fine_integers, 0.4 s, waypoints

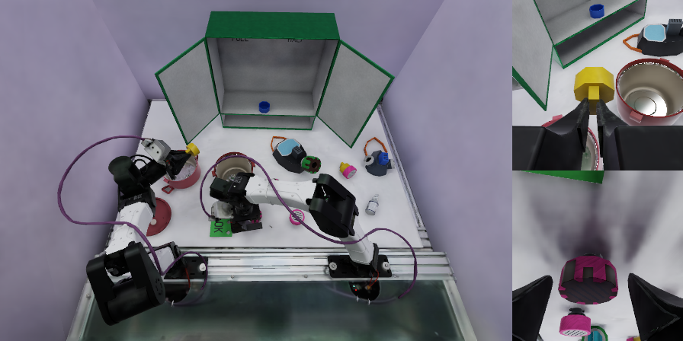R 168 43 28, 0 -1 -100, 99 15 0, 81. L 319 266 208, 74 -68 -4, -68 -73 -11, 9. Camera -107 37 850, 49 0 -87, -1 -100 0
16806,4259,2847,20485,23793,-81,8052,31926,26622,20816,18198,-8248,18257,941

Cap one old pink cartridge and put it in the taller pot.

16793,4180,2774,20486,23778,-115,1043,31930,26624,20832,18198,-8248,18257,0
